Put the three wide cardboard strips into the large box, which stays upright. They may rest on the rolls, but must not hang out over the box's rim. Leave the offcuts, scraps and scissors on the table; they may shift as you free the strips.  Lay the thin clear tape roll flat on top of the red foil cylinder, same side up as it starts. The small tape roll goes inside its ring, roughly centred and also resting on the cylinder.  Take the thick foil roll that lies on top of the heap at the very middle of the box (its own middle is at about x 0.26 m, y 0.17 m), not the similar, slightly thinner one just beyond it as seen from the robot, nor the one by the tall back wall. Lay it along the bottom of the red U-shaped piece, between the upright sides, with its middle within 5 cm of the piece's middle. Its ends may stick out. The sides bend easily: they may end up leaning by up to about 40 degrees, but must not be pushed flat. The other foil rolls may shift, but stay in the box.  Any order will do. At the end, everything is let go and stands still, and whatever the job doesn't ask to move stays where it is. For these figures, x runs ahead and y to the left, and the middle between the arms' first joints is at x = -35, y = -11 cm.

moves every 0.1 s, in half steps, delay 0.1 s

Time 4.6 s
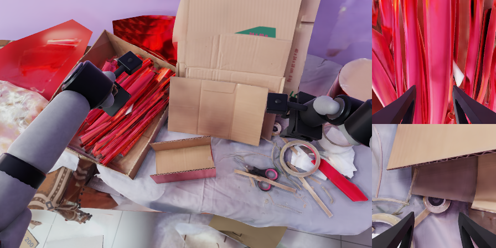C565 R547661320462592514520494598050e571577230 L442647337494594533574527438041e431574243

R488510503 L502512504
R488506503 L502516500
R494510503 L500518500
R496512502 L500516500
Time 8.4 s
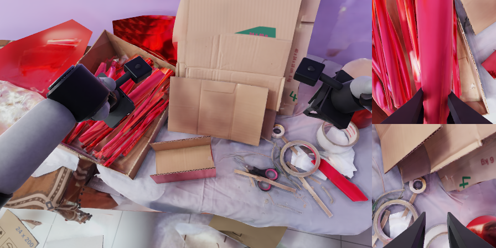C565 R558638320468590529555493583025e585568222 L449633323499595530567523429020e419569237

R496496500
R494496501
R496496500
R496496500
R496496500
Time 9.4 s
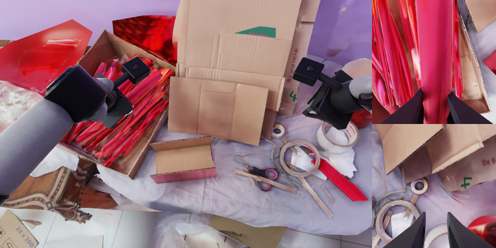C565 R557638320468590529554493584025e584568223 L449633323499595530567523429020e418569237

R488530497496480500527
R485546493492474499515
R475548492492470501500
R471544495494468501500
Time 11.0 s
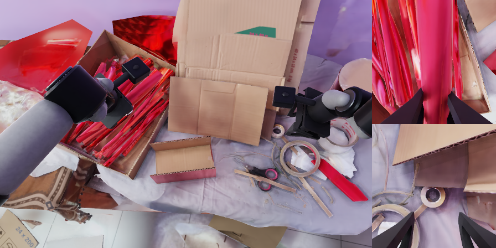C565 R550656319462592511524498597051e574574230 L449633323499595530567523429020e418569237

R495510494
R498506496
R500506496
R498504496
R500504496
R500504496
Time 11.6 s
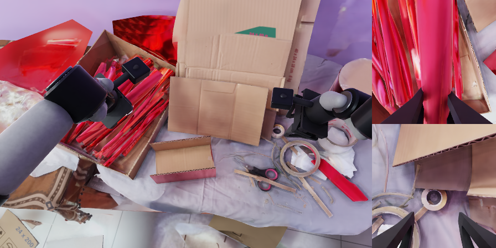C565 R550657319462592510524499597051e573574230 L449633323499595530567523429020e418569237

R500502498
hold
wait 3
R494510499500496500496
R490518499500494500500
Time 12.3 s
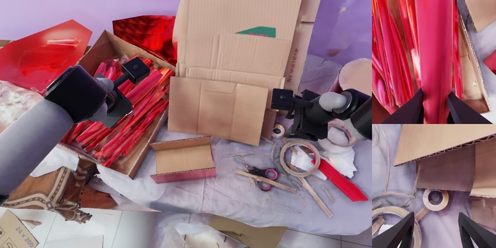C565 R550658319462592510522499597050e572575230 L449633323499595530567523429020e418569237

R484524498
R482524500500496502500
R486520501
R492510501
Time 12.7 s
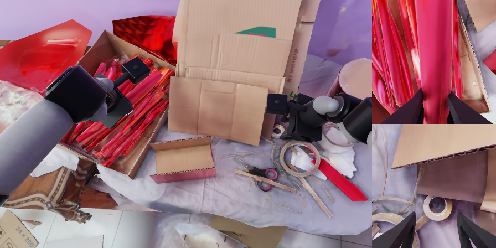C565 R548662318461592508520499598047e569576232 L449633323499595530567523429020e418569237

R492508503
R496508504
R494510505
R492510505
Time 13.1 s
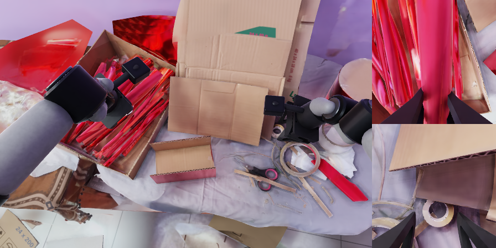C565 R547664319461592508520500598047e567577233 L449633323499595530567523429020e418569237

R492510505
R492506503
R494504501
R498504502
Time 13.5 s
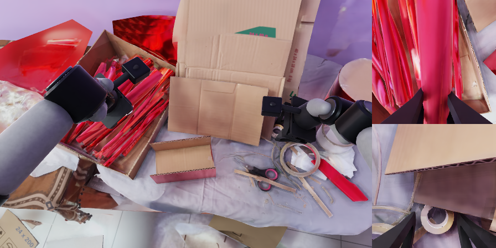C565 R546665319461592508519500598047e565578234 L449633323499595530567523429020e418569237

R498504502500500500478
R498502502500500500478
R498500500500500500490
R500500500500500500492
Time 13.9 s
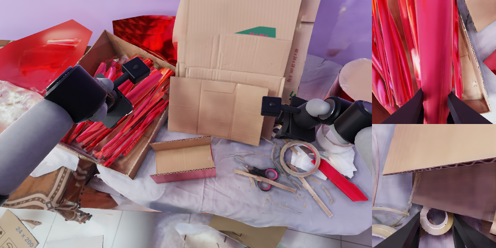C565 R546666319461592508520500598035e564578234 L449633323499595530567523429020e418569237

R500500502500500500492
R500500500500500500492
hold
hold
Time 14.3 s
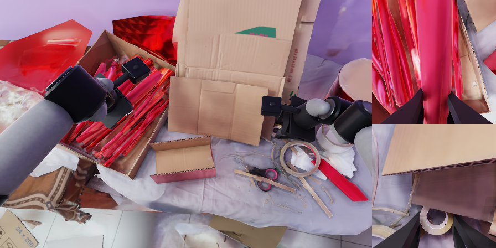C565 R546666320461592508520500598035e564578234 L449633323499595530567523429020e418569237

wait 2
R506492497 L503500494
R513486493 L507500487
R525470494 L512500481
R537460492 L506502479
R536442499504514498490 L508504475
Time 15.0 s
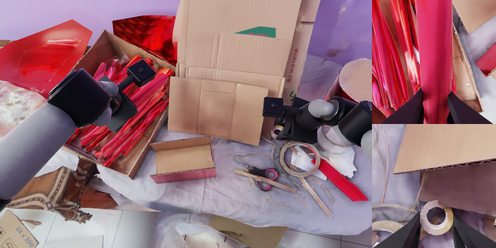C565 R547662317460591507519500598035e570576231 L453633320501595530565522428020e417570236

R537428505506526499490 L510500475500500502500
R537424510508534499490 L517502470498504500500e489494493
R541428510506538497490 L519504468496508500500
R525456508504522498490 L508500479498506500500
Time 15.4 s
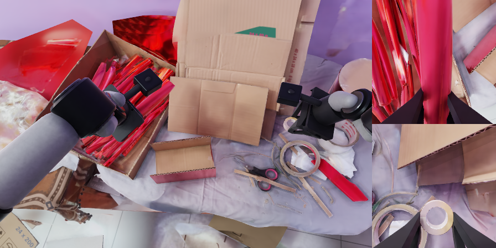C565 R553649317462591518541498591034e580571225 L458635313502596527564519425020e416571235

R521454510504520500490 L513492489500510500500
R523440510506530499490 L520498480496518498500
R519454508504522500490 L517498484496514498500
R527452513506522499490 L515496489498514498500
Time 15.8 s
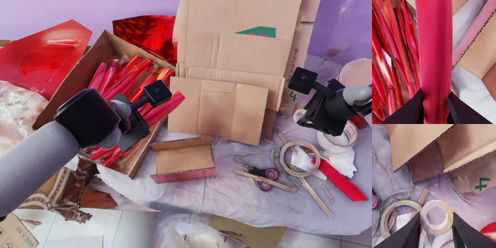C565 R556640318466591525553497585034e585568222 L462635309506597524557516419020e415568234

R538442516506532501490 L523498486496520496500
R529456513506522499490 L517498488496514498500e496470504
R536466515504522500490 L515496492498514500500e501470506
R550464519504530500490 L523496492498520498500
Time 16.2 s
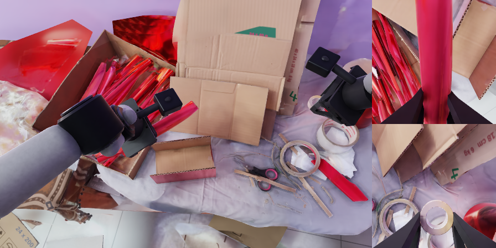C565 R562633320471590533567495574034e587566221 L468635306512597520546512412020e414564235

R567466528508536499490 L529504487494524497500
R573482527508538501490 L527506489494524497500
R568504522504538502490 L531504493494522499500
R572522517500538502490 L538504494494524497500
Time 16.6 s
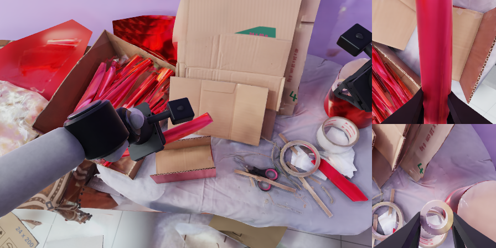C565 R578627326482588544584490553034e587566221 L473637302517598511531506405020e415560236

R531514511500520504490 L528500499498516496500
R531508513504520502490 L524502502498512498500
R544506516504526502490 L528506499498512500500
R544508514502524502490 L532504497498512498500
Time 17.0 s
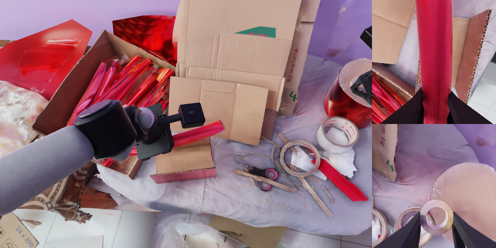C565 R586629330489586549592491537034e585569223 L479638301520598506521502402020e418560238

R533512509500516502490 L530502497498510498500
R527506509502510500490 L518502504
R527502511502510498490 L518502502500504500500
R523496512504508500490 L516502500500504500500
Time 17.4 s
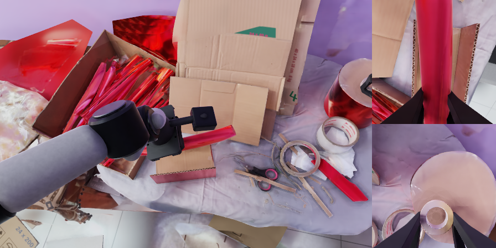C565 R591632330492587549595493530034e583570225 L484639301521598504516500401020e420560239

R517494512504506500490 L512502501500504500500
R517492512 L510502503
R515494509 L508500503
R511492509502504500490 L508500501500502500500
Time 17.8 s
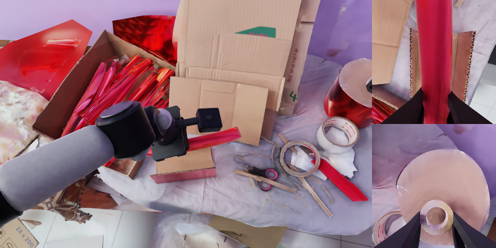C565 R595633331494587549596491526034e581570227 L486640300522598503514500401020e422561240

R513490511 L508502501
R513492511502504500490 L508502503500502500500
R509492507 L506500503
R503490508
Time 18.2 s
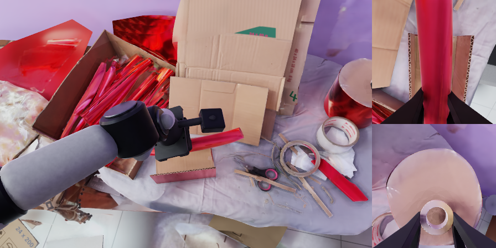C565 R597633332496587550597491523034e580569228 L488640300522597502513499401020e422561240

R501492506
R501492506
R501492506
R501492506
R502494504
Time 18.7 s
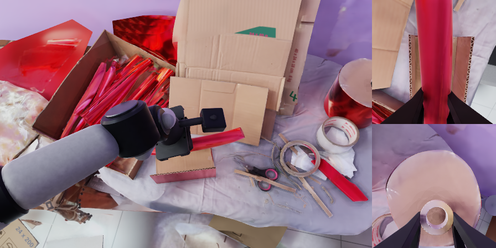C565 R597632332496586550597491523034e580569228 L488640301522597502513500401020e423561241

R502496502
hold
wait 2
R496506504 L496524496500498500500
R493512509502500500490 L491548493500494500500
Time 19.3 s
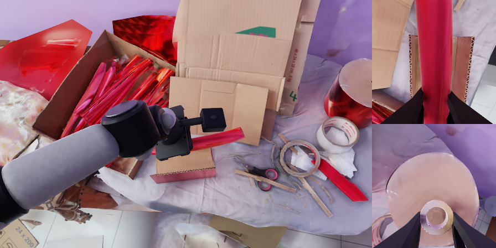C565 R598632333496586550597491523034e579569229 L488640301522598503513500401020e423563240

R489518509 L491568493
R493518507 L495570494
R496518502502502500490 L502556498
R496508504 L504530498
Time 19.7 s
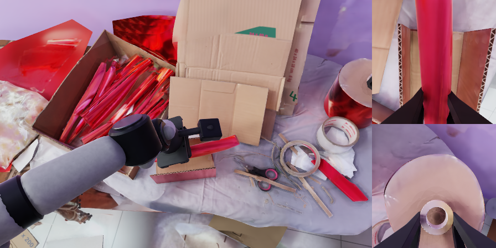C565 R596635334496586551597491523034e577569230 L486653300521598502515499401020e424568240

R498508502 L504524498
R496514500 L500526502
R498514498 L500530500
R500512498 L500526498
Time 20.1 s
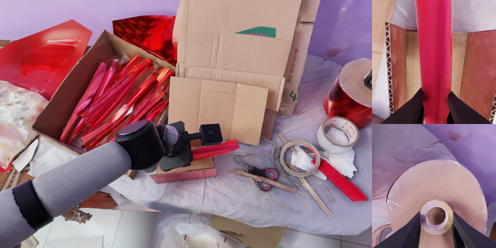C565 R595635336495585553597491524034e577570230 L486657300522598502515499401020e425570240

R500510498 L502520500
R500510498 L502516500
R502510498 L502514500
R502510498 L500514502
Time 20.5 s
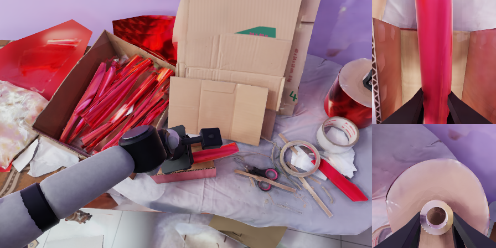C565 R595636336495585553597491523034e576570231 L486661299521598502515499401020e426573239

R500508498 L500514502
R500508498 L500510502
R500508498 L502506502
R500510498 L500506504
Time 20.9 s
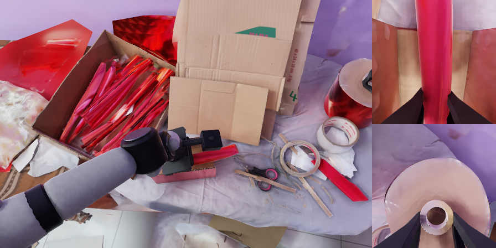C565 R595636336495585553597491523034e576570231 L486663299521598502514499401020e427573239

R500508498500500498524 L500504502502498500517
R502508498500500498524 L500502502502498500517
R502506498500500498516 L500502502502498500511
R500504498
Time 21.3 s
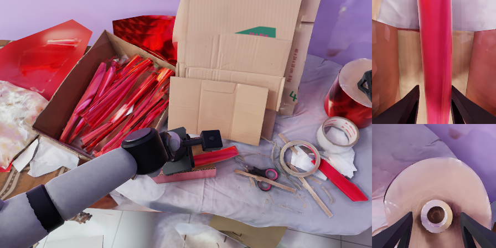C565 R595637336495585553597491524056e576570231 L486663299521598502515499401035e427574239

R500506498
R502506496
hold
hold
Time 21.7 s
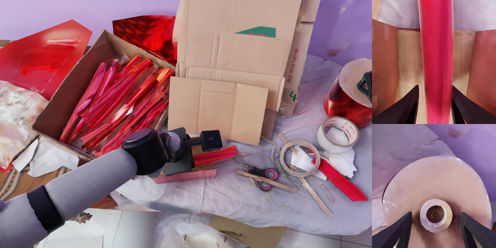C565 R596637335496585553597491523056e576571231 L486664300522598503515500401035e427574239

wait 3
R500496500 L500490500
R500488500 L500480500
R498474502 L498468500
R498462504 L492462503
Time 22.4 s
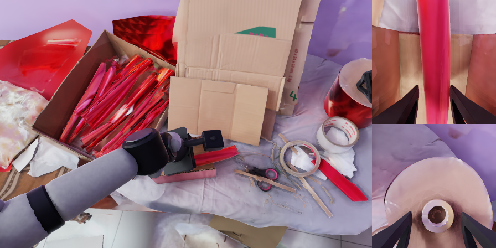C565 R595636336495585553597491523056e577570230 L487661300522597504515500401035e426573239

R498454496498490496500 L488456501
R493444493495480492500 L490452497
R482452482493470491469 L476444498
R475470470491466487469 L462440498
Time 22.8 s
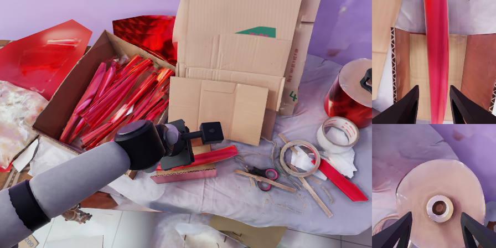C565 R593629333494587549593486535043e581567227 L487651300523597504515501401035e423567239

R472494458489466487482 L445442497
R474502456487466487500 L441446494
R474500458489466487500 L437450492
R472496462491466487500 L433452492
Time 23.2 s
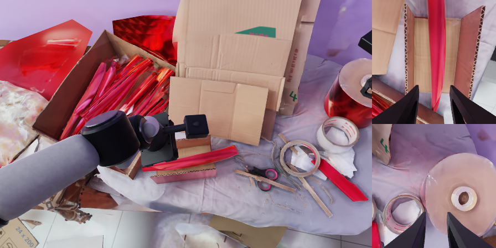C565 R586631324491592538580484558024e586563223 L476641299521598504515501401035e416559236

R484486483495478492500 L451468495
R486488481495478490500 L451472491498500504500
R477494470493470487500 L446472481496500504500
R480496476493478493500 L455476488
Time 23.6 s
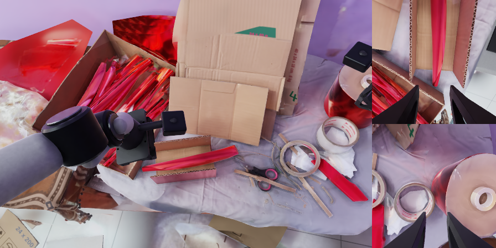C565 R581631318491594532566481573024e589559220 L467634298520598504516501401035e410553231

R482492480493478493500 L446484483496500504500
R477496470491470489500 L441482473496502504500
R480492480495478492500 L450484481
R482498480495478492500 L446486483499498506500
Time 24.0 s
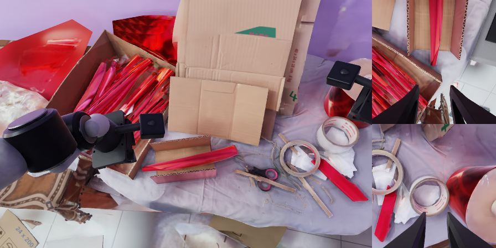C565 R576632313491596526553482583024e591556218 L456631295516599504517502401035e405546226

R481502470491470487500 L445486473497500506500
R480502476491478491500 L454488476496500504500
R478500480493478493500 L446486479496498504500
R477506474493470489500 L441484473496500504500
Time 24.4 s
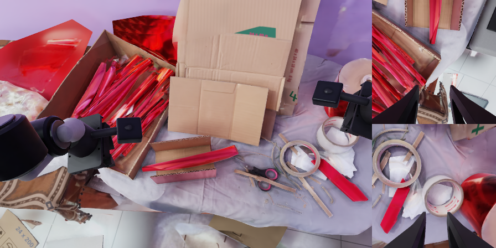C565 R573634308495598520537484591024e591554217 L448629292513599503516501401035e402541221

R480502480493476493500 L452488477
R484508477493478491500 L446488479497498506500
R482512476493472487500 L445486471496502504500
R480508480493478493500 L454488478
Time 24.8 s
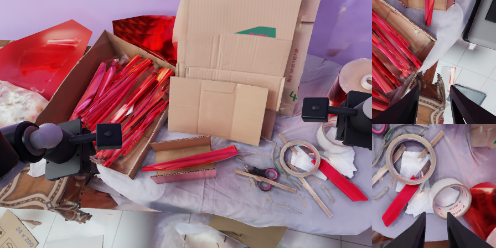C565 R569638302499599514518486597024e591553217 L438627287511599502516500401035e399537216

R482512482491478493500 L444488479499498506500
R480518478491470489500 L441486473499500506500
R484514481493478491500 L450488477497498506500
R482518482491478491500 L446486479497498506500
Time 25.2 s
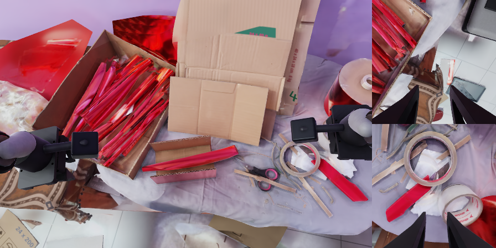C565 R566642297503600509502491600024e590552217 L427625284507600502518501402035e398532210

R482524482491470489500 L443486475498500504500
R481518486493478493500 L446490477499498506500
R491518485493482491500 L450488479499498506500
R495520486491478489500 L456488480496500504500
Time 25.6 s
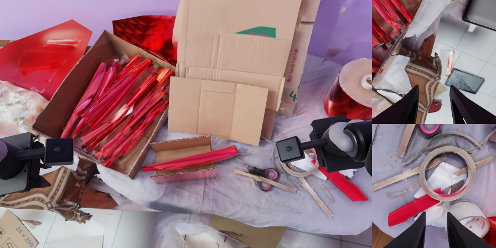C565 R562646295508600506485495599024e589553218 L419623281504600502517501401035e397528205

R491524485491476491500 L448488477496498504500
R493512493495488494500 L468492485
R497512492496492496500 L472494485498500502500
R497516490495492494500 L473494487498500502500
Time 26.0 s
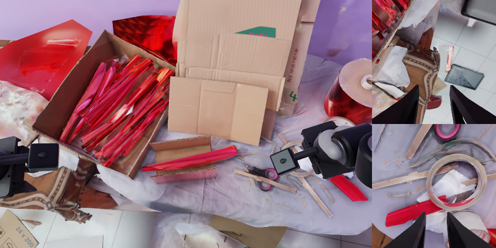C565 R560650293511599503474499597024e588555220 L413622278503600501516500401035e397525202

R495516488495492494500 L468494485
R493514491496494496500 L473494487498498504500
R497512492498496496500 L477494488
R501512492498496496500 L481494490
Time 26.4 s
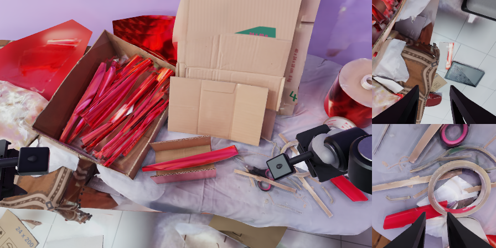C565 R559652292513599503470501596024e587555220 L409621277501600501516501401035e397524200

R499512492496496498500 L483496492
R499508494498496498500 L483496490
R500508496498496498500 L483496490
R497508494498496498500 L483496490496498502500
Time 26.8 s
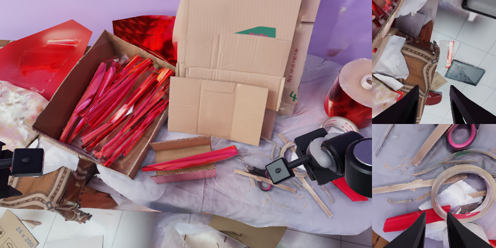C565 R559655290514599502468503595024e586556221 L407620276501600501516501401035e397523199

R498506496 L487498491
L491498493
L493498495
L493498495
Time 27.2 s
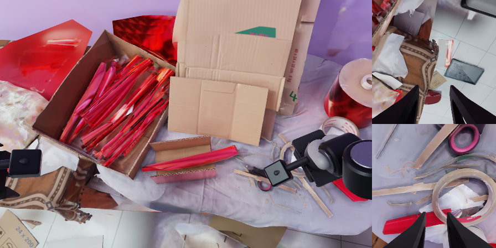C565 R558655290514599502467503594024e586557221 L407620276501600500516500401035e397523199

L493498495
L493498495
L494498497
hold
hold
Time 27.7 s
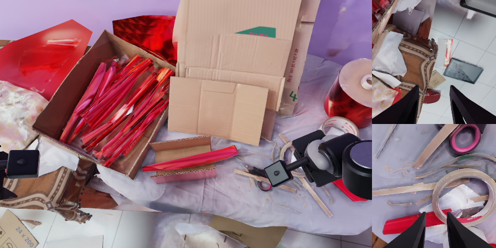C565 R558655290514599502467503594024e586557221 L406620275500600500517500401035e397523199

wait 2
R504508500
R506518499500500498500
R506526501
R502528500
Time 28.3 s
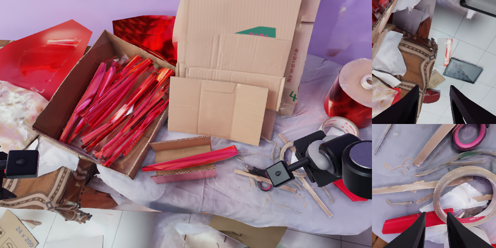C565 R560658290516599501467505594024e586558221 L406620275500600500517500401035e397523199

R500522500
R500512502
R498508504
R498510504
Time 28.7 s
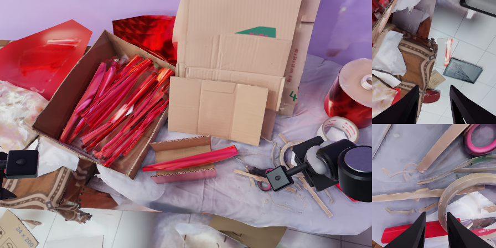C565 R561662289516599499467506594024e585560222 L406620275500600500517500401035e397523199

R498512504
R498512504
R499510506
R499506506
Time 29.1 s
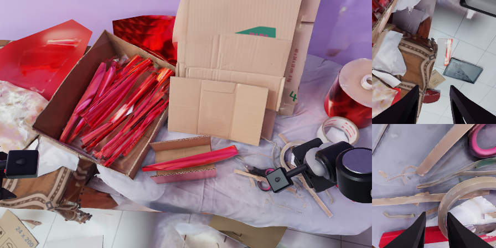C565 R561664288517599499467507594024e584561222 L406620275500600500517500401035e397523199

R499502506
R499502506
R499502506502500500481
R497500506502500500481
